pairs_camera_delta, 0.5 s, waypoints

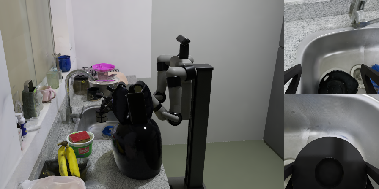R -299 125 2035, -63 74 22, -7 -33 94, 84. L -210 77 1698, -82 52 25, 8 -34 94, 89. Base. Camera 821, 0 -94 -34

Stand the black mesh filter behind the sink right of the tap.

R: position x=-67 y=-87 z=-6 rotation rx=+0.3 ry=-7.5 rz=-0.1 grip=-14 | L: position x=+0 y=+0 z=+0 grip=-1 | base forward=+0 left=+0 turn_left=+0.0
